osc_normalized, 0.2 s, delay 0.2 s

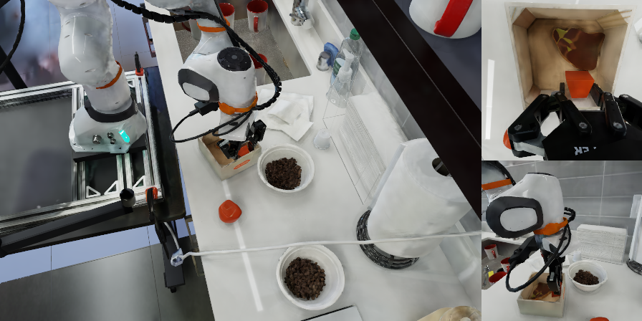R 325 -195 40, 4 -3 -100, 94 33 3, 48. Camera 181 -791 942, 12 53 -84, 97 -22 0

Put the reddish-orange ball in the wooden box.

[-0.016, -0.004, 0.205, 0.004, 0.009, 0.024, -0.09]
